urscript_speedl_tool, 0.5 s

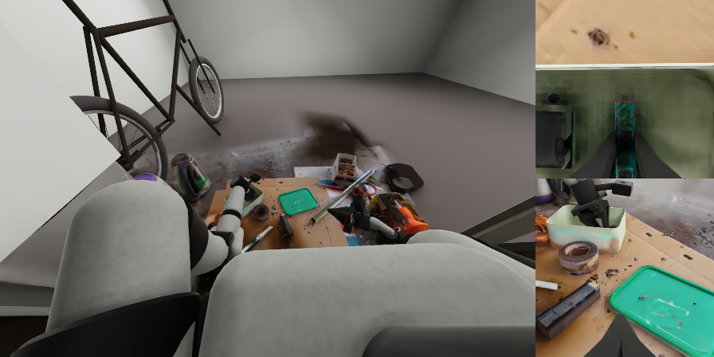R 238 530 333, -81 21 55, 57 0 82, 0. L -113 670 518, 26 93 26, 73 -1 -68, 11. Base. Camera 696, -2 71 70, 100 3 0

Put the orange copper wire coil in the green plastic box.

speedl(in_tool([0.000, 0.000, 0.000, 0.00, 0.00, 0.00]), a=5) # right
rq_move(255) # right
speedl(in_tool([0.006, -0.003, -0.002, 0.00, 0.00, 0.00]), a=5) # left
rq_move(180) # left
set_base([0.000, 0.000, 0.000])
